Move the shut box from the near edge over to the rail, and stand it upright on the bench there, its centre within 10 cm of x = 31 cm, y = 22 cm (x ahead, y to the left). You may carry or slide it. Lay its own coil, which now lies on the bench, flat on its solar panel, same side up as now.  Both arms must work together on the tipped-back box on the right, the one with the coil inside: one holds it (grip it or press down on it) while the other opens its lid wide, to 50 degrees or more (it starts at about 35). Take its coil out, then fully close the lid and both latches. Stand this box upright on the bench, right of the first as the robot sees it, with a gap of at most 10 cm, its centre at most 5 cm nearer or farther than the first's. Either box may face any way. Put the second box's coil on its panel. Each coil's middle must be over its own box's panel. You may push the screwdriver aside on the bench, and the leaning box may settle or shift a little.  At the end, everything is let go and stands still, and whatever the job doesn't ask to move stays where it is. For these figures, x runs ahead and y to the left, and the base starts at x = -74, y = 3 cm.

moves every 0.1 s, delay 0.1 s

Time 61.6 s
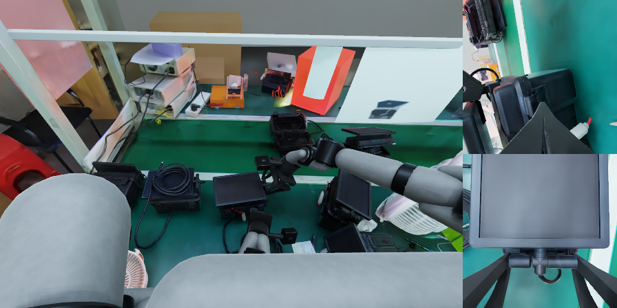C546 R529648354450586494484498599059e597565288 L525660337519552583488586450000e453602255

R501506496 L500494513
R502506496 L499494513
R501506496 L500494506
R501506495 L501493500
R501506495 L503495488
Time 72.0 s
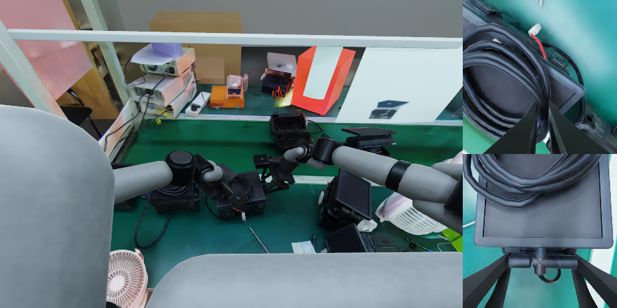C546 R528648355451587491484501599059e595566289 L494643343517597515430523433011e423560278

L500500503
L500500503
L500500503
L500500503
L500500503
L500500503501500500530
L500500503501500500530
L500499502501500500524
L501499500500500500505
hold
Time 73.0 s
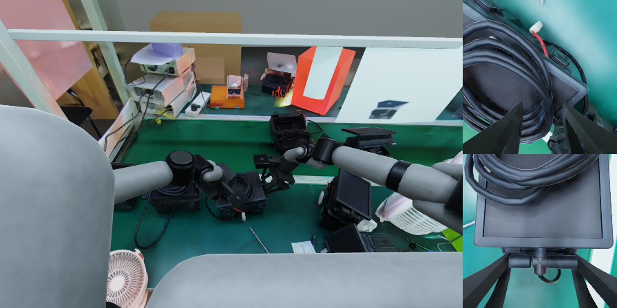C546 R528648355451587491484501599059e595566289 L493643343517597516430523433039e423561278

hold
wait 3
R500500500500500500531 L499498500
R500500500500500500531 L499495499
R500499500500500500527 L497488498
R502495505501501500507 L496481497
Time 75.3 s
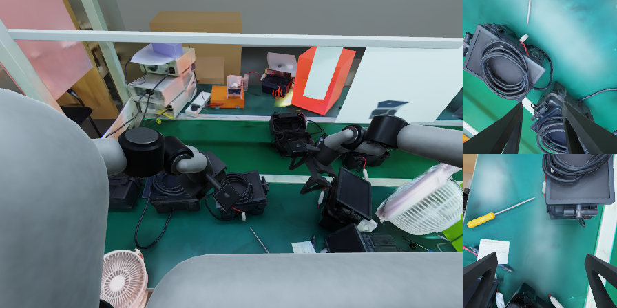C546 R547622342452587489484504599087e613541276 L487613326518597516429524433039e413531265

R499496503 L497499502
R499496503
R499496503
R499497502
R499498502
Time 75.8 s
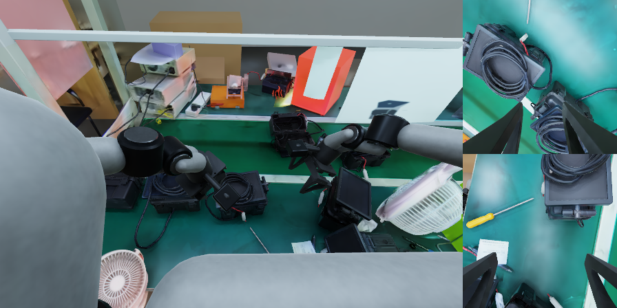C546 R547622342452587490485503599087e613541276 L487613326517597516429523433039e413530265

hold
hold
hold
hold
hold
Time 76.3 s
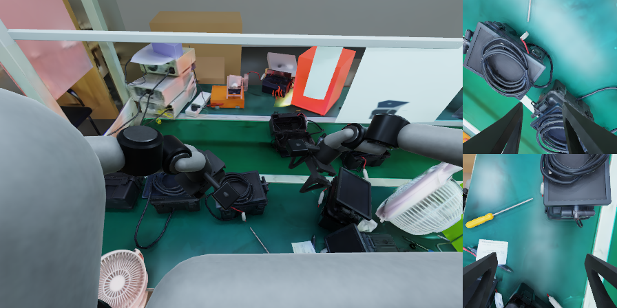C546 R547622342452587490485503599087e613541276 L486613326517597516430524433039e413529265

hold
hold
hold
hold
hold
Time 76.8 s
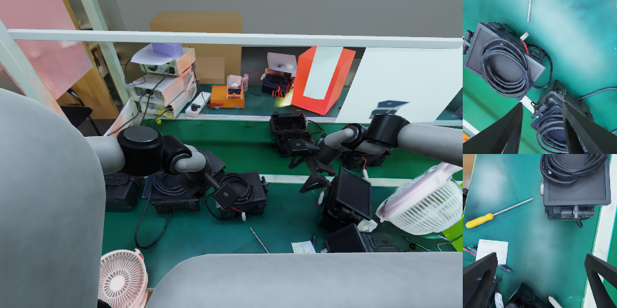C546 R547622342452587490485503599087e613541276 L486613326517597516430524433039e413529265

hold
hold
hold
hold
hold
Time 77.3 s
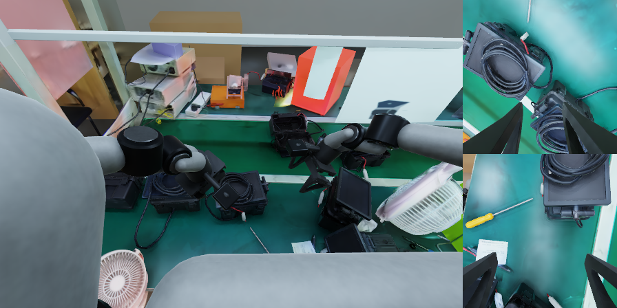C546 R547622342452587490485503599087e613541276 L486613326517597516430524433039e413529265

done
